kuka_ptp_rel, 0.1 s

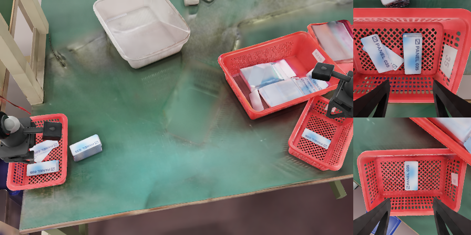R joints -43 83 -47 -112 29 50 -47, 397 -382 163, 11 10 -99, 73 -68 1, 51. L joints -62 62 -75 -68 0 -5 -59, 433 432 109, 0 0 -100, -100 1 0, 51. Camera 24 112 850, 52 -9 -85, -17 -98 0

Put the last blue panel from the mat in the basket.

R: GRIP(51.1)
L: PTP_REL {A1 -1.33, A2 0.85, A3 -0.12, A4 -0.97, A5 0.43, A6 0.14, A7 -1.22}
L: GRIP(51.1)
